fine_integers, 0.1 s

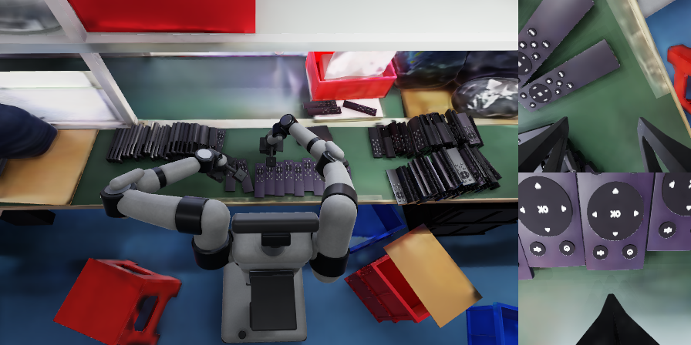R 500 -42 31, 1 -1 -100, 8 100 -1, 0. L 355 166 121, 2 0 -100, -85 53 -2, 58. Camera -184 47 1194, 45 -3 -89, -4 -100 1
50017,-4218,3120,1186,31262,-156,0,35527,16556,12150,-15077,27342,-232,5779

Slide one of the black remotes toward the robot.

49769,-3917,2067,1094,31343,-89,0,36898,15920,11257,-12646,28592,-82,5822
